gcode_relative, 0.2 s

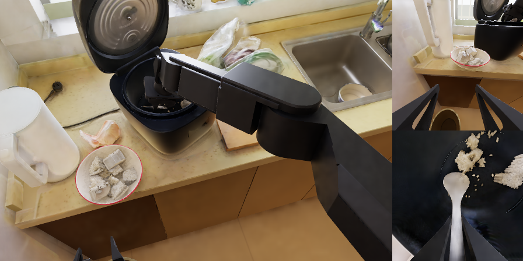R 629 38 145, 12 27 -96, -8 -96 -28, 16. L 307 253 89, 97 7 -24, 7 -100 0, 70. Camera 113 71 773, 54 -15 -83, -27 -96 0

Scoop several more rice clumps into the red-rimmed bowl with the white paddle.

T1 G91 G1 X-5.1 Y-7.7 Z5.3 A-3.9 B1.3 C5.0 S0.0
T2 G91 G1 X0.0 Y0.0 Z0.0 A0.0 B0.0 C0.0 S70.4
